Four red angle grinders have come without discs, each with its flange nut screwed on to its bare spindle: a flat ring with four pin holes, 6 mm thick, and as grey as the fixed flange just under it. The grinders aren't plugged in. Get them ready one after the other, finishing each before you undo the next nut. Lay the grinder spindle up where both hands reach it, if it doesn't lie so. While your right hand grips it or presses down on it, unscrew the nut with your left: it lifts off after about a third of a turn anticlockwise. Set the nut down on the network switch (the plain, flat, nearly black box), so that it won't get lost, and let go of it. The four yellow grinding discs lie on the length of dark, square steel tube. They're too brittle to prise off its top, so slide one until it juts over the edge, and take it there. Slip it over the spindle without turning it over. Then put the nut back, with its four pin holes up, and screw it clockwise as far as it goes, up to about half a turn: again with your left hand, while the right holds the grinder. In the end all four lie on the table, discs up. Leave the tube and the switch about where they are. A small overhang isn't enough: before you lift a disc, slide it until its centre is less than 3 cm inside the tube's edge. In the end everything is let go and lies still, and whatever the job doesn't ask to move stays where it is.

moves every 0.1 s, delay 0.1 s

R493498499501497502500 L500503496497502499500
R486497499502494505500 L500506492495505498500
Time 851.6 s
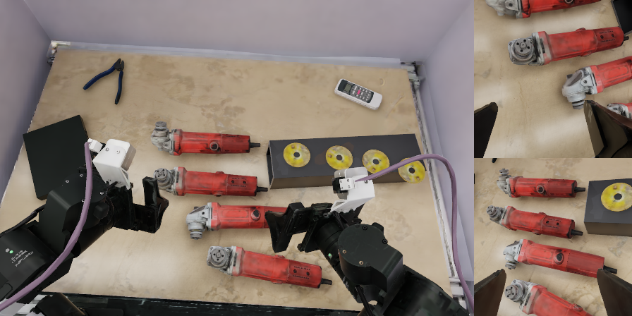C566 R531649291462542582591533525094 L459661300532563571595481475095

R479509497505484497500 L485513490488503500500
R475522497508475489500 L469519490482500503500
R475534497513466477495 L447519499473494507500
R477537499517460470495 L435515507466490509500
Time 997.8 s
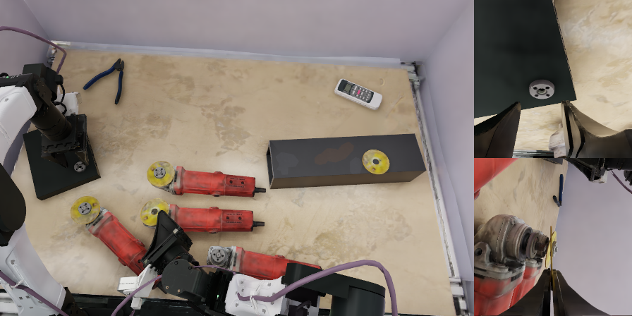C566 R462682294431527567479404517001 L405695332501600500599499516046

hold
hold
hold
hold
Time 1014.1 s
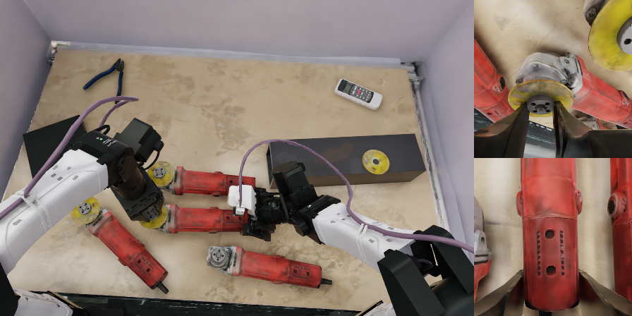C566 R508701297421561502502499600050 L458687298500600500593500538027

L498506498500579500490
L498505499500579501490
L498503499500579501490
L497502499499579501490
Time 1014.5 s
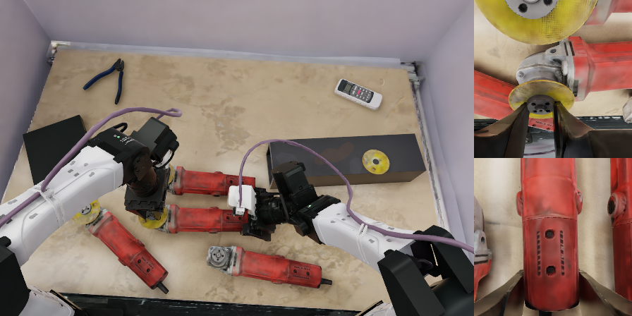C566 R508701297421561502502499600050 L458688298500600501597500476027

L497501499499572501490
L498500500499566500490
L498500500499547500490
L498500500499530500490
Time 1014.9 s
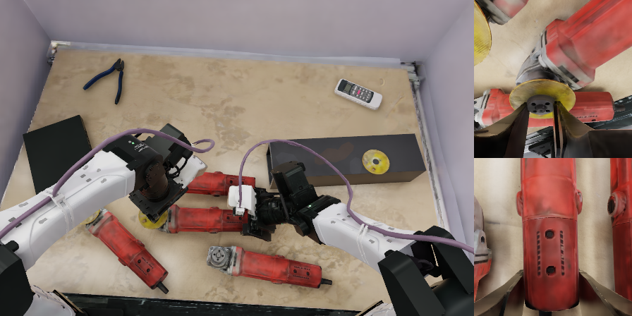C566 R508701297421562502502499600050 L459688298500600501566500425028

L497500500499518500490
L497500500500512500490
L497500500500509500490
L497501500500507500490
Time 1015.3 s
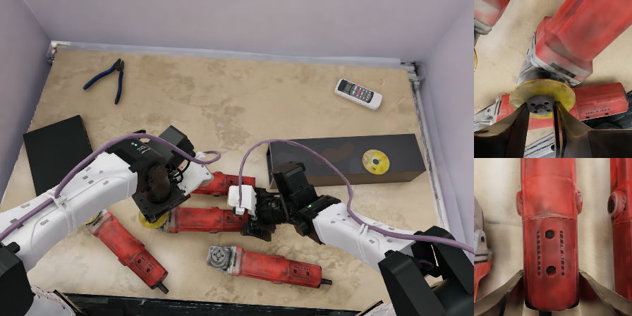C566 R509701297421562502502500600050 L459688298501600500558499418027

L497501499500505500490
L498500499
L497500499
L497500499
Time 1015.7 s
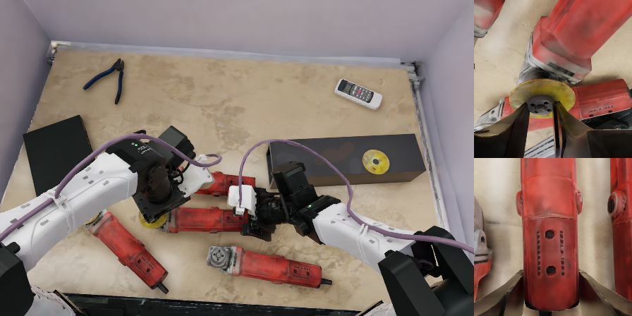C566 R509701297421562502503500600050 L459688298501600499554499416027

L497500499
L497500498
L497500498
L498501499
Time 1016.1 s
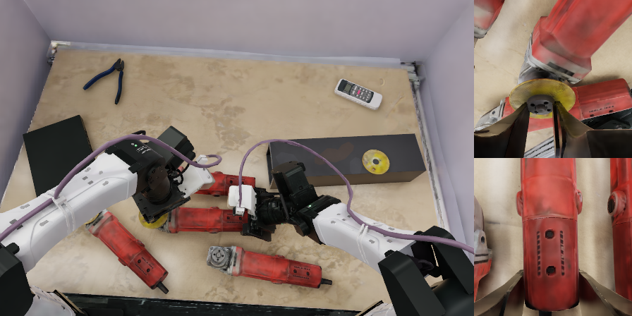C566 R509701297421562502503500600050 L459688298502600500553499415027

L498501499
hold
hold
R500500500500500500525
R500500500500500500525
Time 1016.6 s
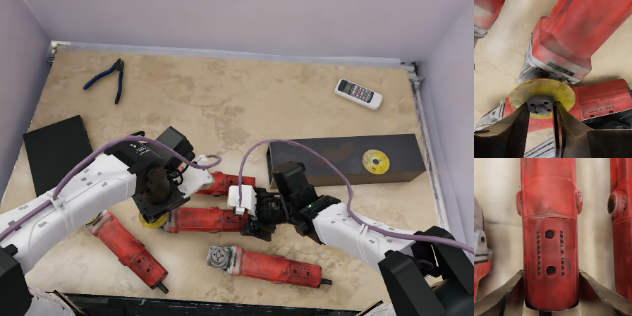C566 R509701297421562502503500600050 L459688298502600500553499415027

R499500501500500500524
R498499499
R498499498
R498499498
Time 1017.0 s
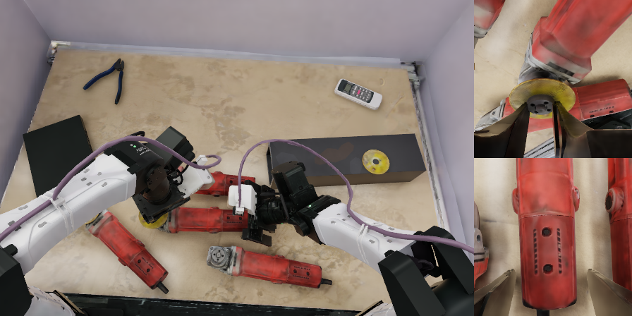C566 R509702297422563504504499600074 L459688298502600500553499415027

R498499499
R502496492496499499500
R506494486492499497500
R502476491495499499500 L499500499499499501521
R498457500500499502500 L499500499499499501521
R498460499499499502500 L497496497498499502520
R502473492496499499500 L501491496
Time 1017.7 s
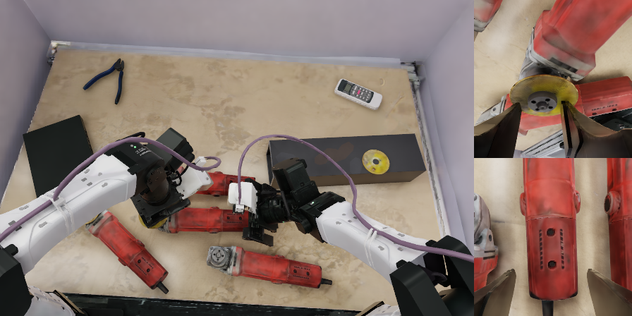C566 R509693298422562504504498600074 L456688297497600499553501415046

R507480480490498498500 L505485499499500497500
R509478474487497497500 L509480503500500495500
R525471466485499500500 L510478505501500495500
R538469458484501502500 L512477506502499494500
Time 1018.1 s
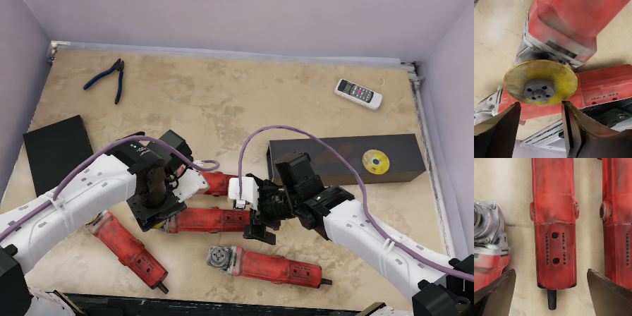C566 R512685294422563500503504600074 L454685296494600496553500415046

R556483446478504501500 L523476499502501494500
R565499435472506500500 L534474493502502493500
R565511433471505499500 L556473483502509493500
R562513436472505500500 L572475473502514493500
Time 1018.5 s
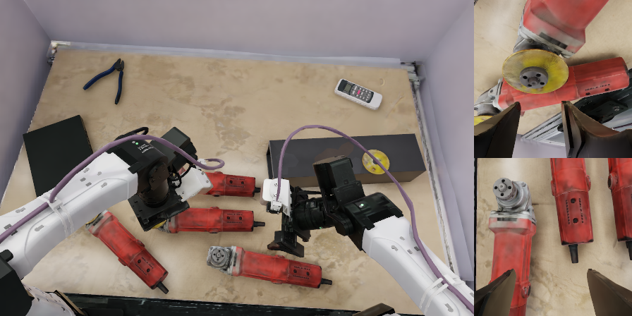C566 R531682283422562499515519597074 L462679292494600498547501412046

R551510450481503502500 L581479466500518494500
R543508461489501504500 L583485464499518495500
R528509468494497505500 L579492470499515494500
R517511473497495505500 L576495474500512493500
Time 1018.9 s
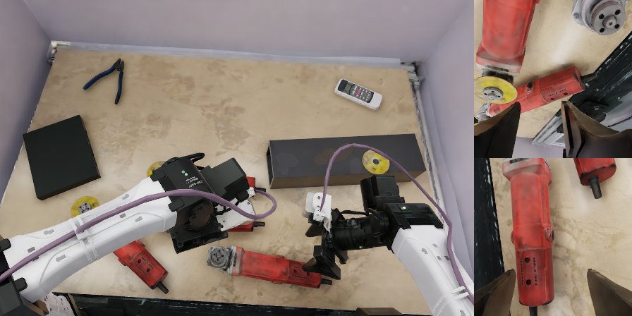C566 R546686277422562502522524594074 L485675280496600501526502403046

R505510475495494505500 L558501481499507493500
R498508477494495505500 L543507486498503494500
R496503481493497505500 L525509491497499496500
R496501483492499504500 L518508495497498495500
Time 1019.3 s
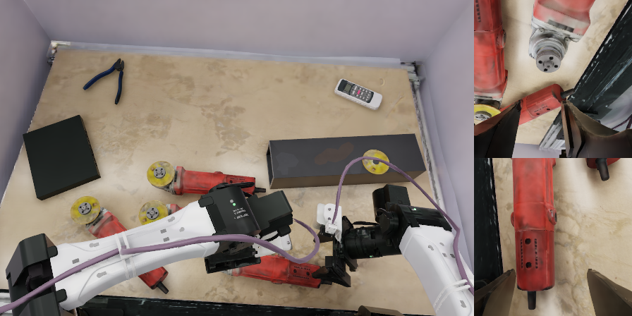C566 R547688274421562499517522596074 L493677276496600501521502402046

R495500485492500504500 L516505498498498495500
R495499485491500504500 L516503498498499494500
R495499485491500504500 L515503498498499494500
R495499485491500504500 L515503498498499494500
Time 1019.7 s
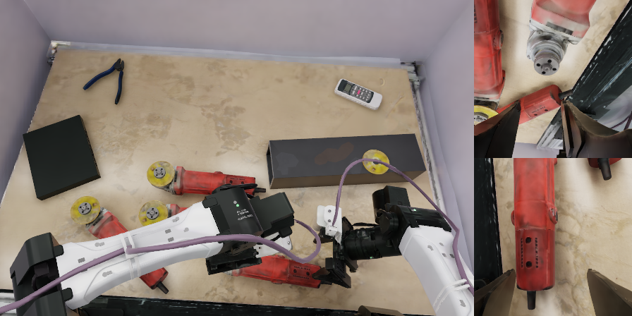C566 R547688274421562499517523596074 L493677276495600501521502402046

R495499486492500504500 L515503498498499494500
R496498489494500503500 L516503498498499494500
R498498494497500502500 L514503499498500495500
R499498498 L512502498498500496500
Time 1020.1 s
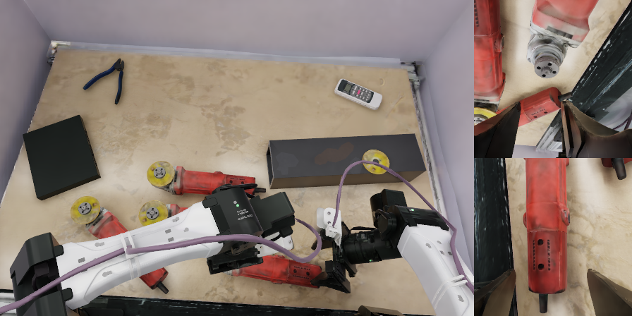C566 R546688270419558495516530594074 L495678276498600501522501403046

L509501498498500497500
L506499499
L504497499
L503496500
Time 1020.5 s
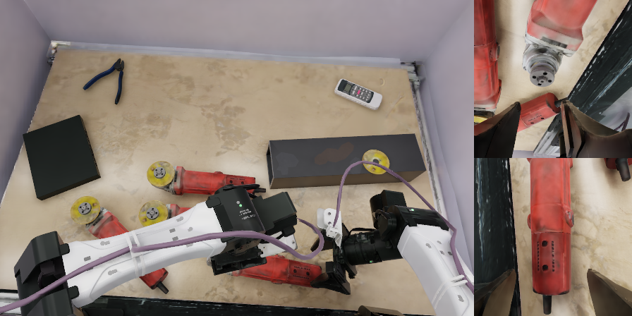C566 R546688270419558494515530594074 L496679275500600499522499403046

L502497501
L500498501
hold
L498500500
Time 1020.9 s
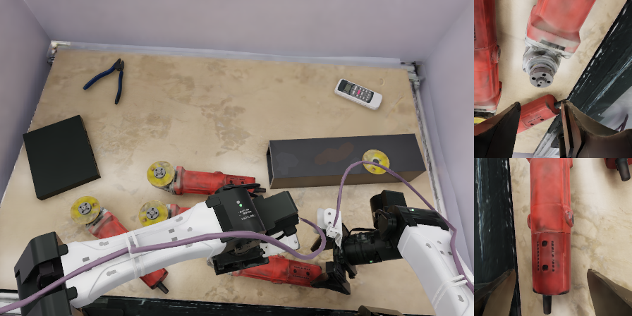C566 R546688270419558495515530594074 L497678275501600499522499403046

L498500500
L498500500
L498500500
L498500500
L498500500
L498500500
hold
R501505504503500499500
R502510507505500499500
R502519504505501499500
R501527498504501499500
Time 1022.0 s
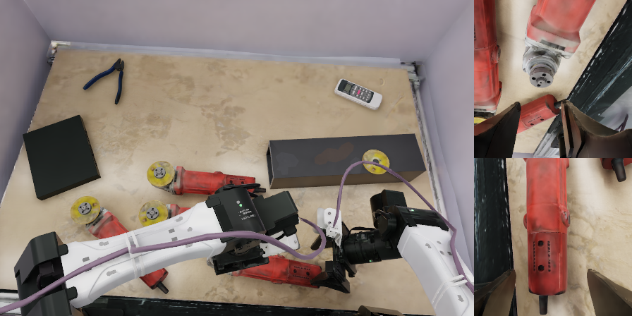C566 R546691271419558497516528595074 L497678275501600499522499403046

R500530491501500499500 L501502501
R499530489500500500500 L504504502501500499500
R500524491499500500500 L504508502
R500519492499500500500 L504513502
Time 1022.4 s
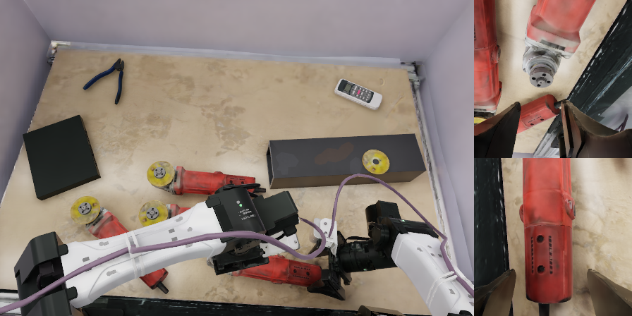C566 R546698267419558495516531594074 L497678275501600499522499403046

R500510497 L504518501
R500506500 L502523501
R500503500 L501524500
R500502500 L500523500500501501500
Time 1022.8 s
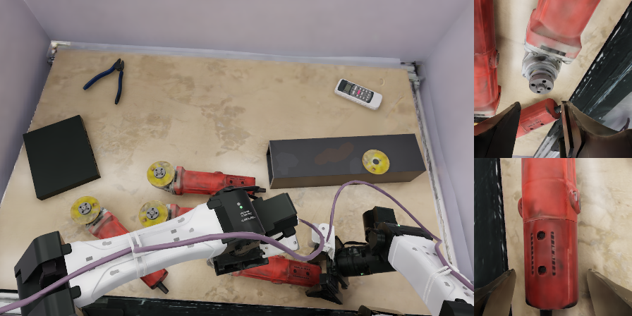C566 R546700266419558496517530594074 L497682275501600499522499403046

R500502498 L501519500
R500502498 L501515500
R500501498500499500460 L501512500
R500501499500499500460 L501509500
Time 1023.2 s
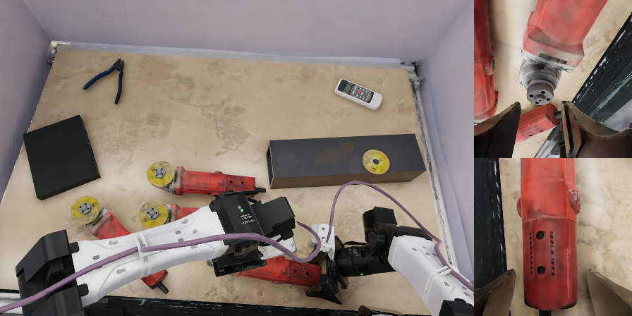C566 R546701266419558496516530594057 L497685275500600499522499402046

R500500500500499500460 L501508500
R500500500500500500460 L501507500
R500500500500500500460 L500507500
R500500500500500500460 L500505500
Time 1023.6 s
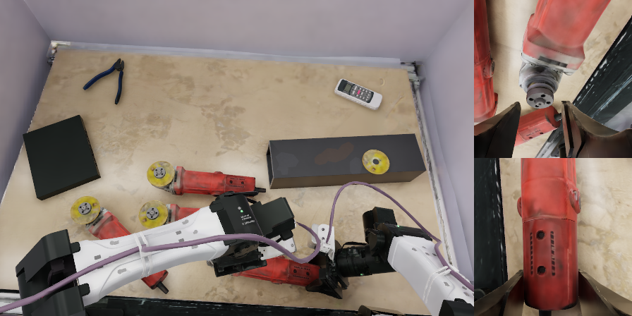C566 R546701266419558496516530594050 L497686275501600499522499402046

L501504500
L501502500
hold
hold
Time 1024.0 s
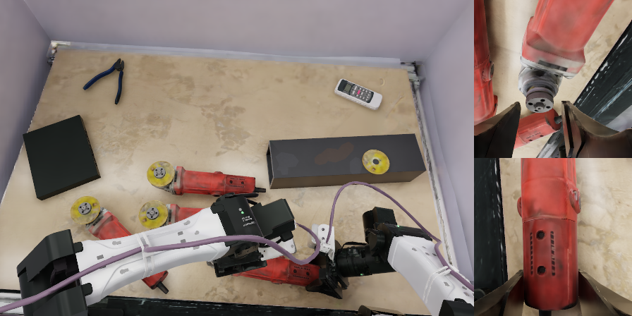C566 R546701266419558496516530594050 L497687275501600499522499402046

hold
hold
L499500500500500501460
L499500500500500501460
L499500500500500501466
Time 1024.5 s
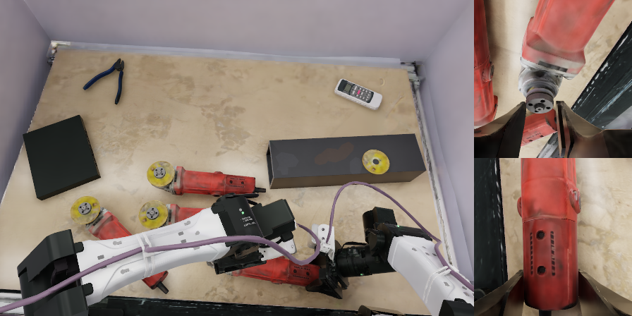C566 R546701266419558496516530594050 L497687275500600500522500402027

L499500499499500500475
L500500499499500500474
L500500499499500500475
L499500500499484500490
L499500502499469500490
L499500502499447500490
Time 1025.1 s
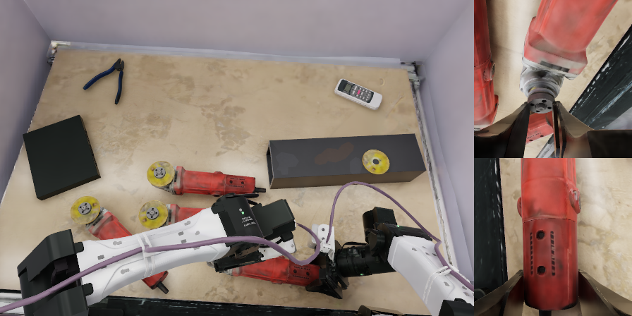C566 R546701266419558496516530594050 L497687275500600501527501404027

L500500502498432499490
L500500501498422499490
L500500501498417498490
L500499500499416498490
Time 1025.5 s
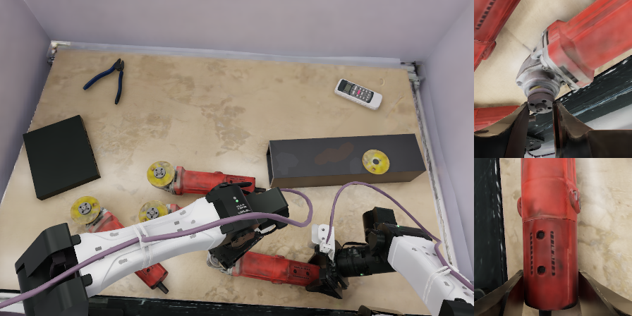C566 R546701266419558496516530594050 L497687275500600500579500438027

L500499500499415498490
L500499500499414499490
L500498499499414499490
L500499499499421500490
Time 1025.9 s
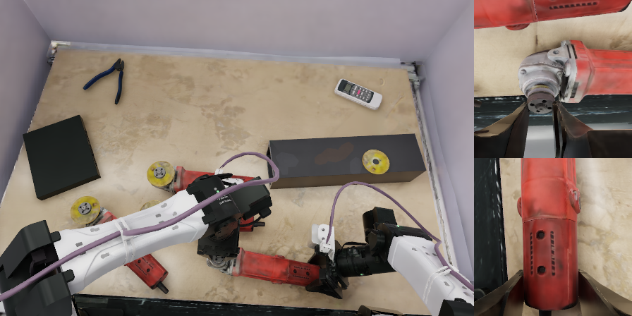C566 R546701266419558496516530594050 L496687275501600500599499511027

L499500499498427500490
L499501499498448500490
L499502500498467500490
L500501500499482500490
